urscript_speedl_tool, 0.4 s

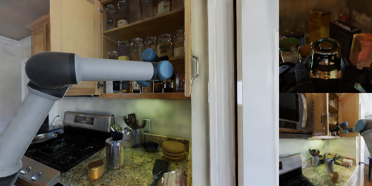R 207 -99 805, 56 34 75, 80 0 -60, 51. Camera 518, 0 0 100, 100 1 0

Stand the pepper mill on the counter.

speedl(in_tool([0.021, 0.000, -0.008, 0.00, 0.00, 0.00]), a=5)
rq_move(223)
